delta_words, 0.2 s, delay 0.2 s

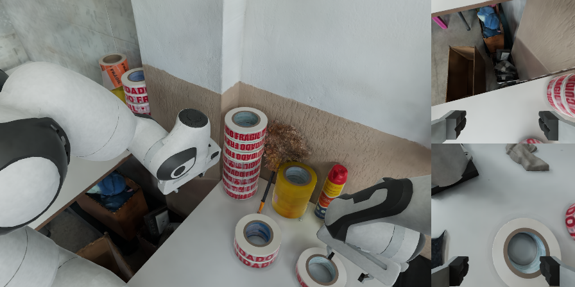R 355 745 348, -19 96 -20, -72 0 69, 76. L -80 651 570, -11 98 18, 76 -3 65, 78. Camera 873, 0 66 75, 100 0 0

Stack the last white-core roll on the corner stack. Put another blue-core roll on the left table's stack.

R right 6 down 34 away 1 tipnear 1 ccw 7 tipleft 1 open 1 L right 104 down 45 near 77 tipaway 1 tipleft 2
